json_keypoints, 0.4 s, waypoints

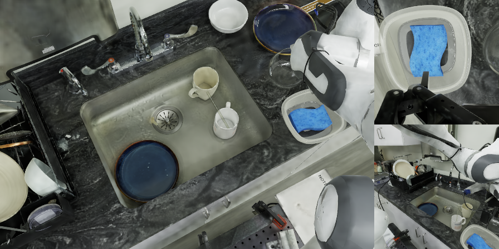R 406 -346 148, 1 -4 -100, 98 -22 2, 88. Camera 154 196 999, 34 -17 -92, -45 -89 0
{"arm": {"points": [404.6, -341.4, 267.8, 352.8, -334.7, 147.0, 458.2, -358.2, 148.8]}}

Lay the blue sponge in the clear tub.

{"done": true}
